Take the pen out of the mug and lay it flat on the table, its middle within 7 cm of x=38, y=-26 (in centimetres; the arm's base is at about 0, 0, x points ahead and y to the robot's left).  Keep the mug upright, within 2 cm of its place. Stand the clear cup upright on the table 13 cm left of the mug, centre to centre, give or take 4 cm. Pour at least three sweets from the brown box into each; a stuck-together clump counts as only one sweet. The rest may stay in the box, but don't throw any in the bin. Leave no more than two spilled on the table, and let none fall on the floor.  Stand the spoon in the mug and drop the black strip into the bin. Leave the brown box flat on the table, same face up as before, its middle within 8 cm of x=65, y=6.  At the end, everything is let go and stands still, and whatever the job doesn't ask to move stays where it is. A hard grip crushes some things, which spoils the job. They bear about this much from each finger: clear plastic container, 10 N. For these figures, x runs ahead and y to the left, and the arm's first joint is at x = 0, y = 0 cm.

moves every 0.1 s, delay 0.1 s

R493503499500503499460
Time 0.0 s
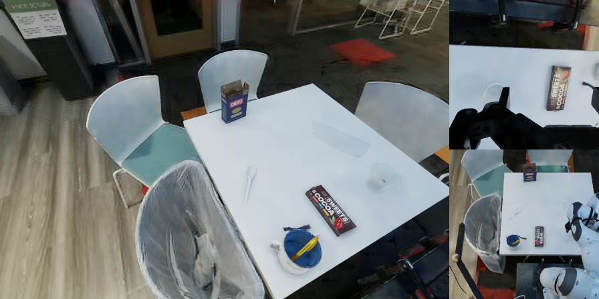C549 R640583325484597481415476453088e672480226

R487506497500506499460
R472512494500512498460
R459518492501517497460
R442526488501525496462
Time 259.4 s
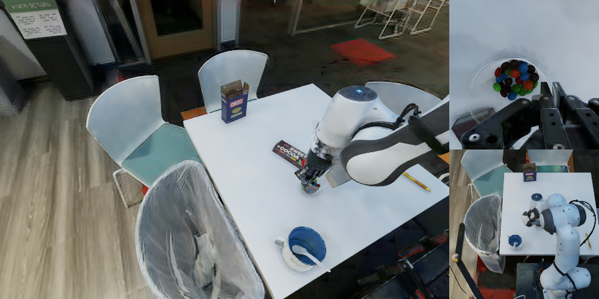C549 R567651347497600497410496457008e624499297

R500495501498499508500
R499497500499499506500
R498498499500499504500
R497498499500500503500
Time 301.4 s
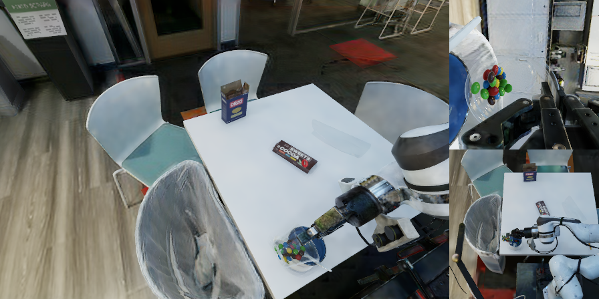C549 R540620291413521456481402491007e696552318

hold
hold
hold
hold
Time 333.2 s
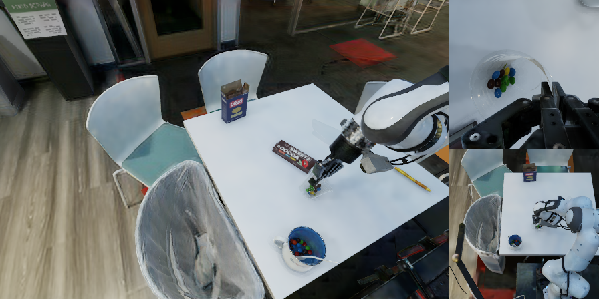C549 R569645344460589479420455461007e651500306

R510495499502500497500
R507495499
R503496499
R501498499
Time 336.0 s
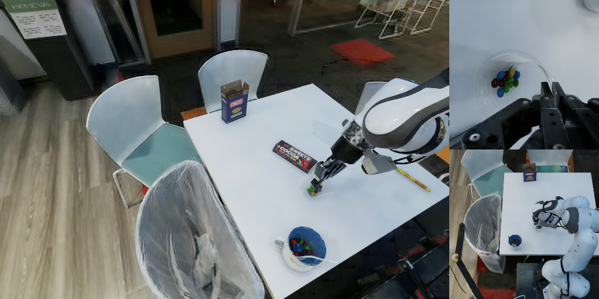C549 R570645343465592480417460461007e647498303

R496496500509500488500
R497496501509500488500
R498496501509500489500
R497496501509500489500
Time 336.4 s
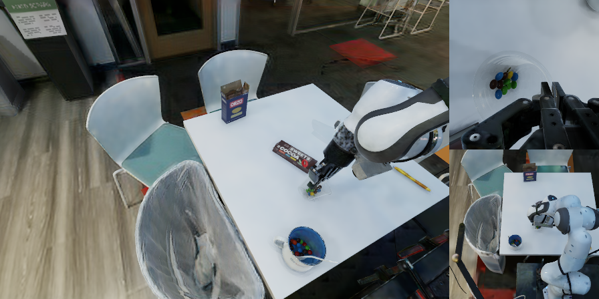C549 R567646341476596485414472458007e637496299

R497496501509500489500
R497496501508500490500
R496496500508500490500
R497497499508500490500
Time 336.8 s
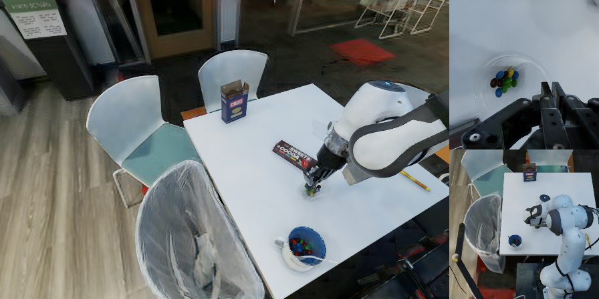C549 R565646341484598490412481457007e630495295

R497497499507500489500
R497497498507500489500
R497497498506500489500
R497497498506500490500
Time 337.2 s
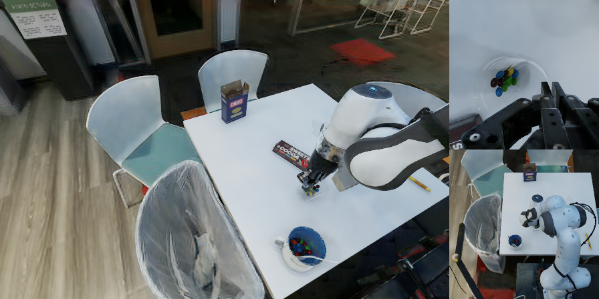C549 R563647340495600496410494456007e623495291

R497498498506500490500
R497499498506499490500
R496500498506499489500
R495501498506499489500
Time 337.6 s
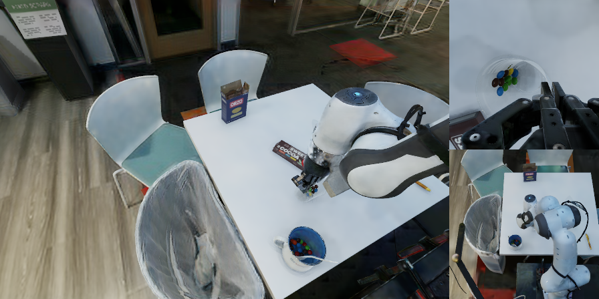C549 R562647339504600501410504456007e618495287

R494502498506500489500
R494504499506500489500
R494506500506500490500
R496506501505499492500
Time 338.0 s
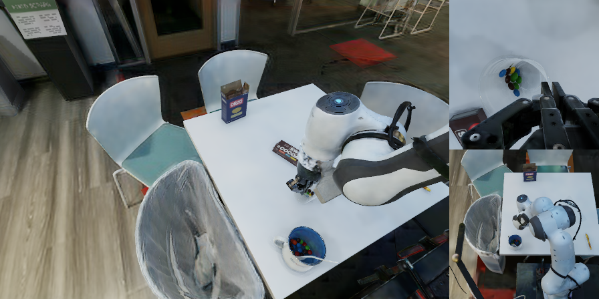C549 R560646337514599505411515457007e614496284

R499506503504499495500
R501505504503499497500
R503504505502499498500
R503503504
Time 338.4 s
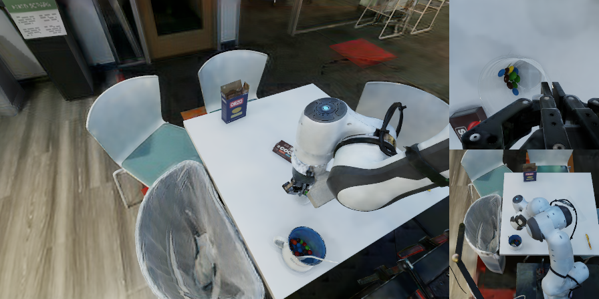C549 R559647337517598507412518457007e611497283

R502503503
R501502501
hold
hold
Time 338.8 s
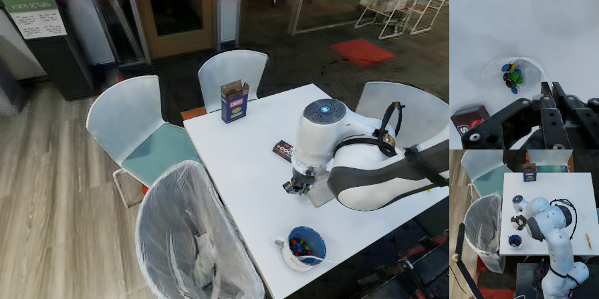C549 R559648338518598508412520457007e611498283

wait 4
R499501501
R498502502
R498504503501500499500
R498507504
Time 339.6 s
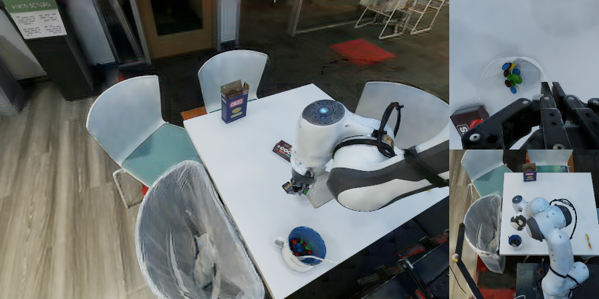C549 R559648338519598509412520457007e610498283

R498506503
R499508503501500498500
R500508502501500497500
R501507502503500494500
